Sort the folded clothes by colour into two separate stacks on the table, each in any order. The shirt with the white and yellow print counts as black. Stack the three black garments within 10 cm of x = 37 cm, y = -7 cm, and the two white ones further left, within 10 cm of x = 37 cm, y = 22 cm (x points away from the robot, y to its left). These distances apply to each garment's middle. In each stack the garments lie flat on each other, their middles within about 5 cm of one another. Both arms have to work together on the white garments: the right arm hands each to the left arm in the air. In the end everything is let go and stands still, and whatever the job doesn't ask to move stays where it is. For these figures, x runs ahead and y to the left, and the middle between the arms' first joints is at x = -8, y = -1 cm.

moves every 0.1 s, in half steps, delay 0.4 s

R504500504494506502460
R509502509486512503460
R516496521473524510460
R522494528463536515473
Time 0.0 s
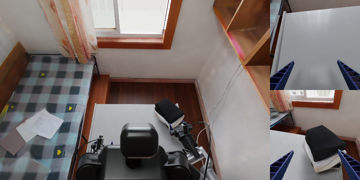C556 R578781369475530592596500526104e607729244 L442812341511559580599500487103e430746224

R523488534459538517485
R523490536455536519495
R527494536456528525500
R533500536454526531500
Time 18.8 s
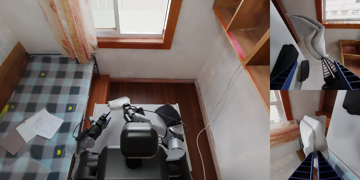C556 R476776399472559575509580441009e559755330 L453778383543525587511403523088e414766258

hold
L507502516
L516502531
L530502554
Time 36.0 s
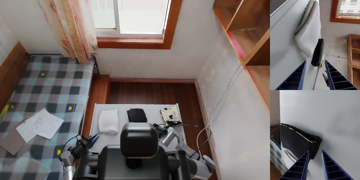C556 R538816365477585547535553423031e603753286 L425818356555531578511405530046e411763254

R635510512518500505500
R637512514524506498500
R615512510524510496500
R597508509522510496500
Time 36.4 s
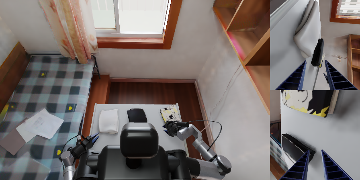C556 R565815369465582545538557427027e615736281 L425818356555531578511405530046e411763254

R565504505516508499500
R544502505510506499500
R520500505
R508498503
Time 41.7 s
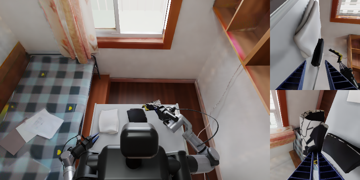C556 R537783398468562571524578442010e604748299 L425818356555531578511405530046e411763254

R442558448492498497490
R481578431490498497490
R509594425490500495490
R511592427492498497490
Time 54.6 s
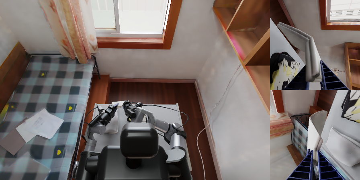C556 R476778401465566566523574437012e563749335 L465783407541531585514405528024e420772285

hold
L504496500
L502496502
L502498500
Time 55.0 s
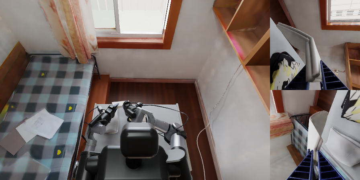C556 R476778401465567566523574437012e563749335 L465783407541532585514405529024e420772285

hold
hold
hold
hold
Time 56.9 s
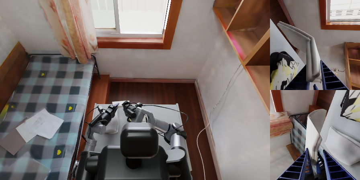C556 R475778400465567565524574437037e563749335 L466782407542531585514405528024e420772285

R540482445496498500500 L482502501
R563478429494496498500 L466506501498500498490
R592488445498492500500 L422514504494498498490
R612502468502490502500 L394518504492496499490
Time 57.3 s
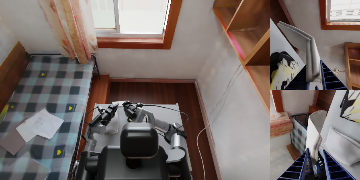C556 R476777399465567565524574437037e565749334 L466782407541531585514405528024e419772285

R629514482508494501500e629502402 L377530497494496498490
R625516485514494503500e622496381 L387540484
R611518486516498503500 L419566456500496498490
R597514489516502501500 L455582431502496496490
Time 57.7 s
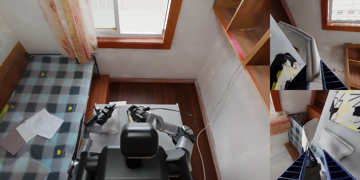C556 R492774388463568563527573437037e580749328 L456784407542533584512406531024e412769284

R564510491512502499500 L488596415500494494490
R542510493506502500500 L494590418502488498490
R518504495 L500586424498492496490
R506502498 L499580432496496494490
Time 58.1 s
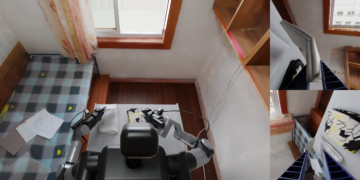C556 R518777386460559570528580448037e603746307 L438796399543532585510405531024e404764276

L498564450
L499554464498496496490
L499538480
L499532484
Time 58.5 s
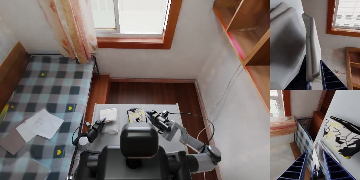C556 R523778385461558572528582449037e608744299 L438811385539531587507405530024e414768264

L497514492e496498502
L500502500e488496503
hold
hold
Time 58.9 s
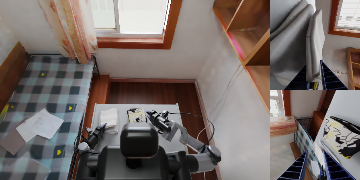C556 R523778385461558572528582449037e608744299 L438821379538531587505405532024e421770261

hold
hold
L500500500500502500522
L500500500500502500522
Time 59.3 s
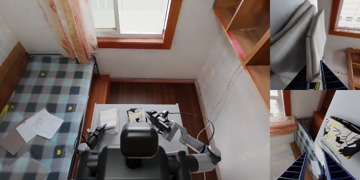C556 R523778385460558572528582449037e608744299 L438822378538531587505405532024e421770261

L500500500500500500518
hold
hold
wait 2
L493498484
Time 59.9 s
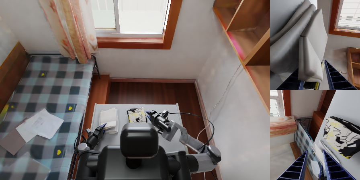C556 R523778385460558572528582449037e608744299 L438822378539531587505405532044e420770261

L488498469
L476494448
L469488434
L465472430
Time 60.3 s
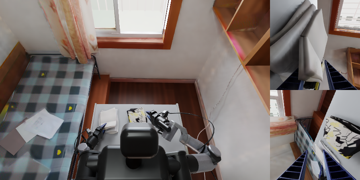C556 R523778385460558572528582449037e608744299 L438822378539531587505405532044e420770260

L467456436
L479460457e481466455
L486474473e484476473
L497488488
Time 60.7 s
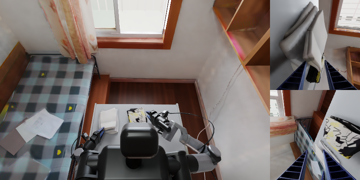C556 R523778385460558572528582449037e608744299 L433820367539531587505405532044e420767252

L500496496
hold
hold
hold
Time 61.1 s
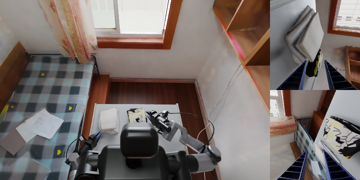C556 R523778385460558572528582449037e608744299 L429814359538531587505405532044e418761244

hold
hold
hold
hold
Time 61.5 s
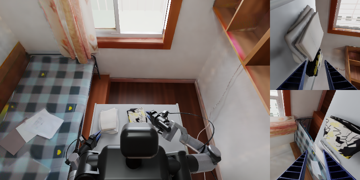C556 R523778385460558572528582449037e608744299 L430814359539531587505405532044e418761244

hold
hold
hold
hold
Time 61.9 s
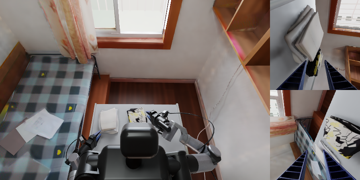C556 R523778385460558572528582449037e608744299 L429814359539531587505405532044e418761244

hold
hold
hold
hold
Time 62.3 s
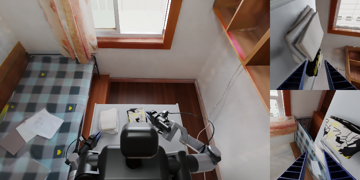C556 R523778385460558572528582449037e608744299 L429814359539531587505405532044e418761244

done
